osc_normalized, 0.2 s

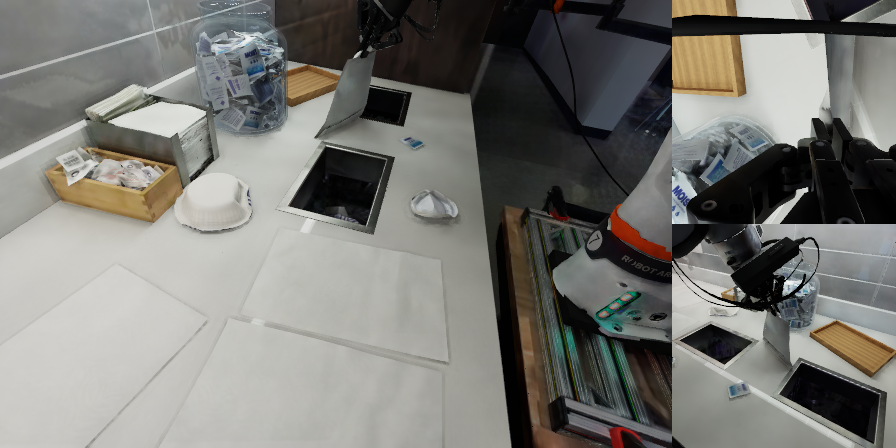R 558 -319 194, 41 -18 -89, -82 36 -45, 9. Camera 372 510 400, 18 -73 -67, -95 -31 9

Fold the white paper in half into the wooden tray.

[-0.002, 0.001, -0.004, 0.000, 0.000, 0.000, 1.00]
